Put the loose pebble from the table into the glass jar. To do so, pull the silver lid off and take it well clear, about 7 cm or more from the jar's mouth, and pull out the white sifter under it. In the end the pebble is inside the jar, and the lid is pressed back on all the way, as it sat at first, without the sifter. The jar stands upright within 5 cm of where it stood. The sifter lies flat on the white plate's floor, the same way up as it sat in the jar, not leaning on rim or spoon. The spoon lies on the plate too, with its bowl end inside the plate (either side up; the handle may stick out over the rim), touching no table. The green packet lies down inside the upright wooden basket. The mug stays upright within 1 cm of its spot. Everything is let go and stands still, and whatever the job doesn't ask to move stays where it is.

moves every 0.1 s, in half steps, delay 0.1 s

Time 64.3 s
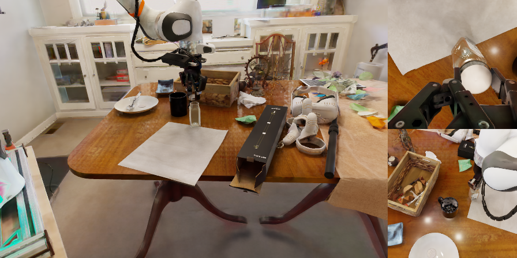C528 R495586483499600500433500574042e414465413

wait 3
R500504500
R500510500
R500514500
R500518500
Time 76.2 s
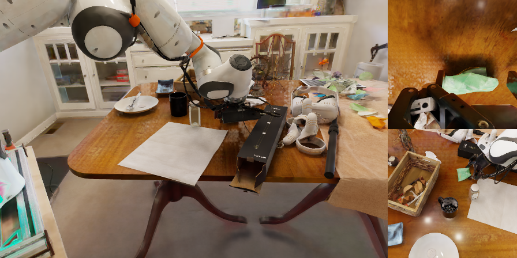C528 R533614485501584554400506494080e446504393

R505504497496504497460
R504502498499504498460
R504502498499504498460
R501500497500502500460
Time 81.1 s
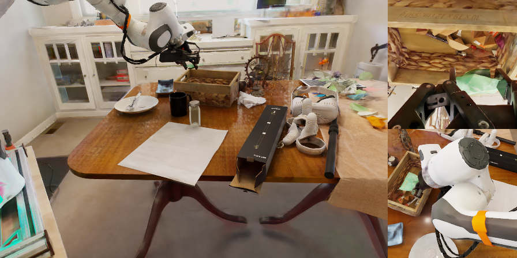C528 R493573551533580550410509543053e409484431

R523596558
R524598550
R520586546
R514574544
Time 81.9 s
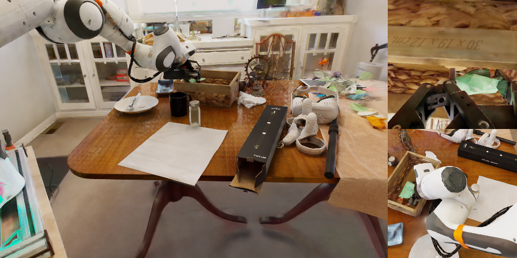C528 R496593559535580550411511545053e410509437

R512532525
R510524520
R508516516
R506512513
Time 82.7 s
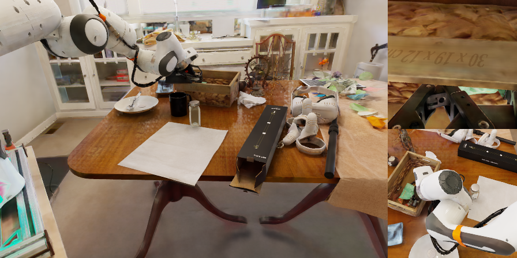C528 R497599560534580549411511544053e411519436

R502482519506498499490
R499478516
R499478512
R499484507
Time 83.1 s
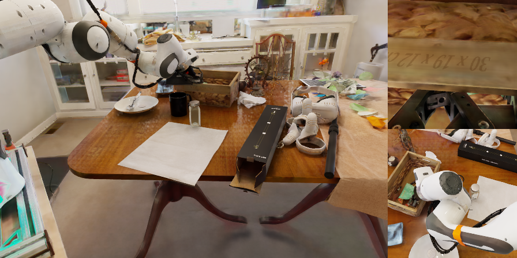C528 R498599561534579551411510544053e412522436

R499492503
hold
hold
hold
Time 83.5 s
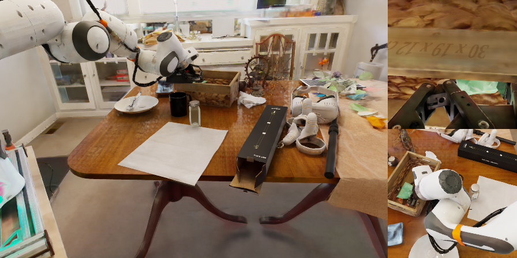C528 R498597562534578552411510544053e412522436

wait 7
R499500498500500500518
R499500498500500500518
R499500498500500500518
R499498498500500500517
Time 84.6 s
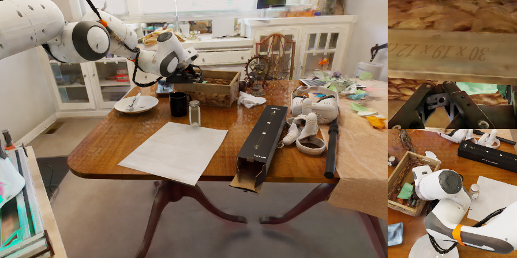C528 R498598562534579551411510544057e412522436

R500496500500500500510
R500496500
R498496501
hold
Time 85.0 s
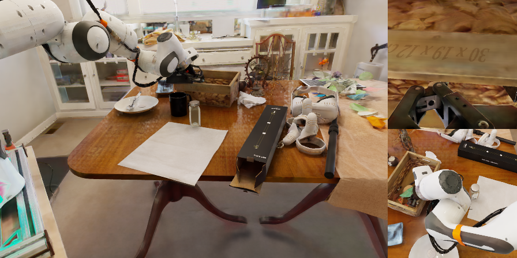C528 R498598562534579551411510544070e412522436

hold
hold
hold
hold
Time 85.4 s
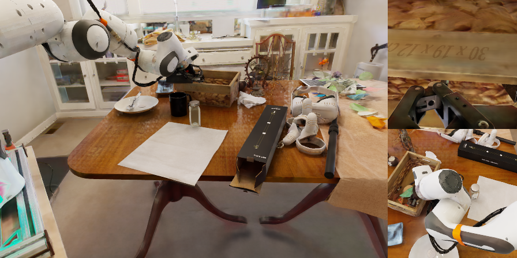C528 R498598562534579551411510544070e412521436

hold
R496480497
R495462494
R489434486
R485414478
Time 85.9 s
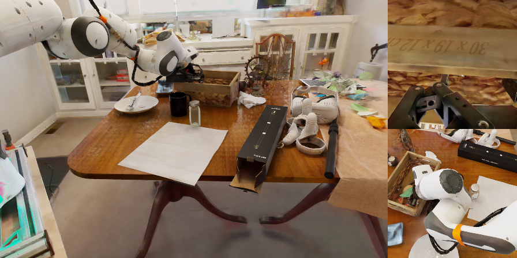C528 R498595562535578552411510544070e412517436

R470386457
R457366438
R423364413484490512500
R393372392469478519500
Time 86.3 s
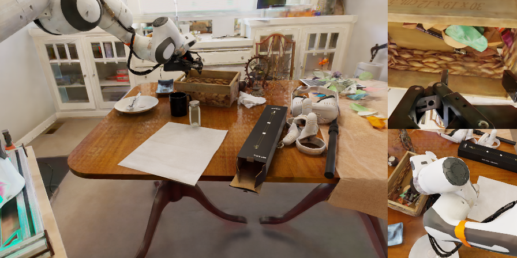C528 R496579560535577553411511543070e410499435

R365394376453466527500
R353412369444458531500
R368432377448460530500
R391446393454464524500
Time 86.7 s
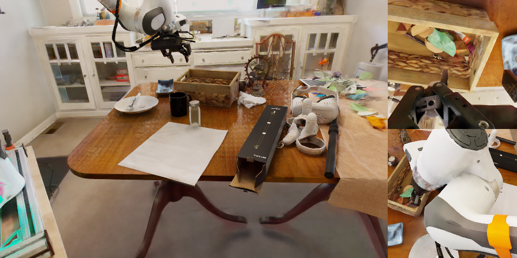C528 R477562547518589541404507525070e404473427

R429468417467474518500
R458482440475482512500
R484494463484490508500
R503500479491496504500
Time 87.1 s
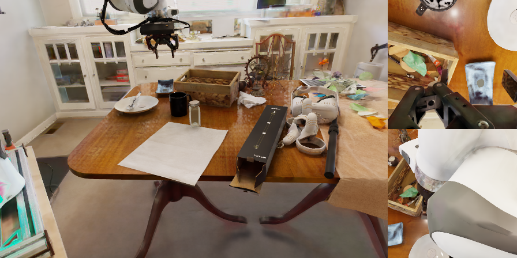C528 R463556537504596527400501510070e401462420

R512502488
R516500492
R517498494
R517496494
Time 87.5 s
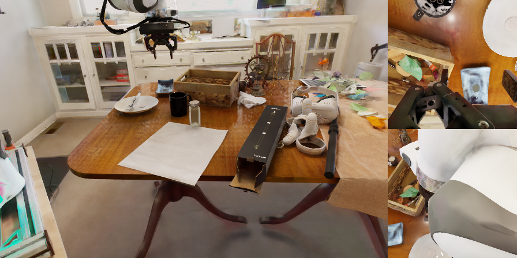C528 R462556535502597525400500508070e401462420

R516496497
R513496500
R507496505
R503496507
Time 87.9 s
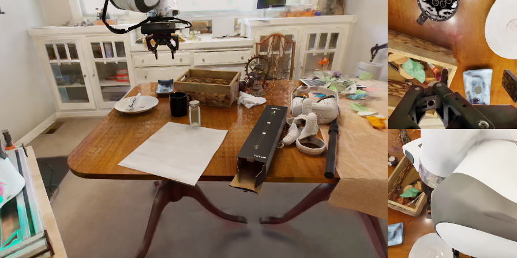C528 R464556533502597524400500509070e401462419

R502500508
R501502506
R503506505
R503506505
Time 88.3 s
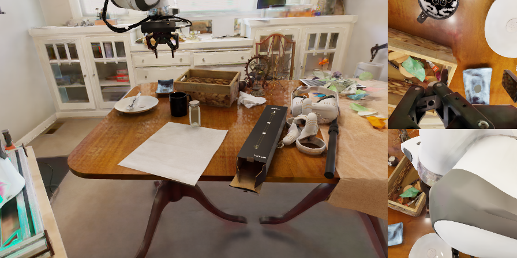C528 R464555534502597524400500508070e401462419

R503506505
R502504504
hold
hold
hold
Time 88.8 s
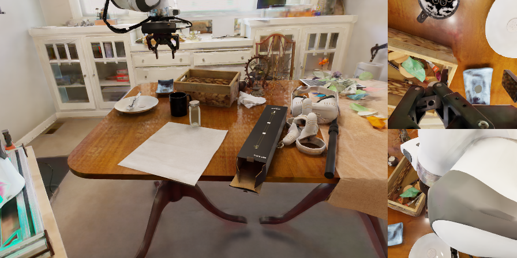C528 R464556534502597524400500508070e402462420

hold
hold
hold
hold
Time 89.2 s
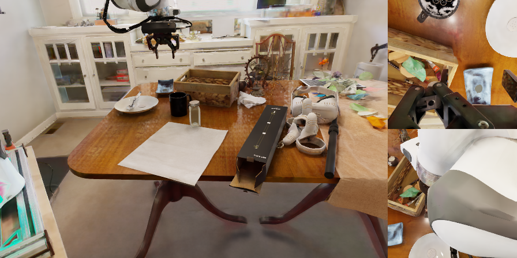C528 R464556534502597524400500509070e402462420

hold
hold
hold
hold
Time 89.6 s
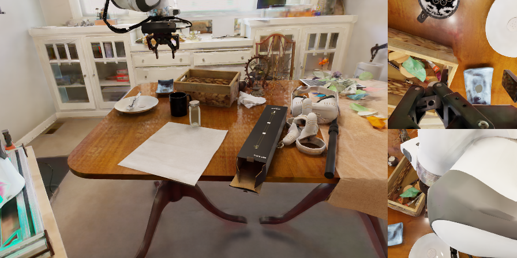C528 R464556534502597524400500509070e402462420

hold
hold
hold
hold
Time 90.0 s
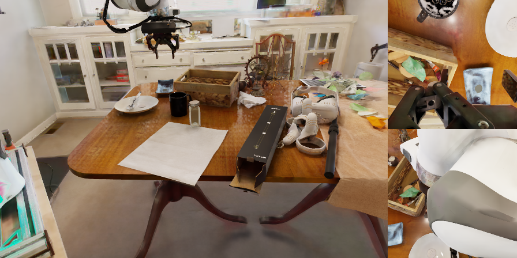C528 R464556535502597524400500509070e402462420

hold
hold
hold
hold
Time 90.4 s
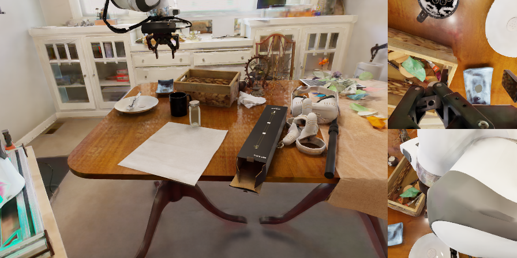C528 R464556535502597524400500509070e402462420

done
